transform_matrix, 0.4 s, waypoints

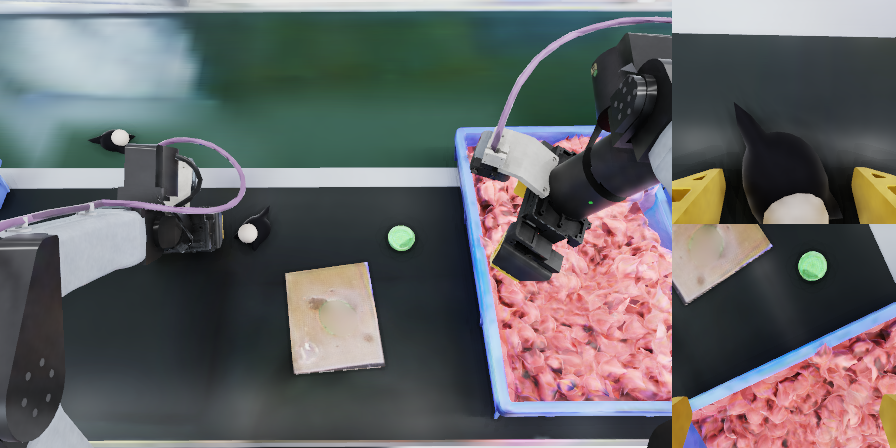R 305 -197 196, 16 37 -92, 91 -41 -1, 93. L 407 230 15, 53 5 -85, 6 -100 -2, 62. Camera -2 -2 702, 52 0 -86, 0 -100 0
right matrix: 0.382 0.910 0.158 0.305 0.834 -0.414 0.366 -0.197 0.398 -0.008 -0.917 0.196; gripper: 0.093
left matrix: 0.846 0.056 0.530 0.407 0.036 -0.998 0.049 0.230 0.531 -0.022 -0.847 0.015; gripper: 0.062

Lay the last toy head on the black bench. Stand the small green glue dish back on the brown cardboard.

right matrix: 0.491 0.854 0.173 0.314 0.789 -0.520 0.328 -0.194 0.370 -0.024 -0.929 0.189; gripper: 0.087
left matrix: 0.847 0.053 0.529 0.397 0.041 -0.999 0.034 0.228 0.530 -0.007 -0.848 0.038; gripper: 0.063
